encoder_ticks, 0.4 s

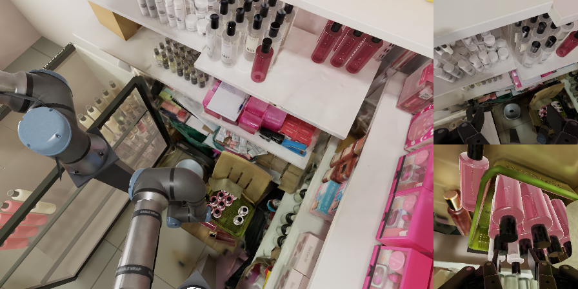R joints 142 27 74 -180 -131 -74, 254 -47 -737, 43 -51 -74, 76 65 0, 44. L joints 72 -126 113 -102 -82 -17, 371 365 302, 46 0 -89, 1 -100 1, 88. Camera 189 -182 645, 23 28 -93, 77 -64 0
3663,2359,2888,-5,554,1202,44,2867,611,3329,887,1117,1852,88

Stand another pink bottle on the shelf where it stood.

3763,2326,2881,130,560,1336,44,2867,611,3329,887,1117,1852,88
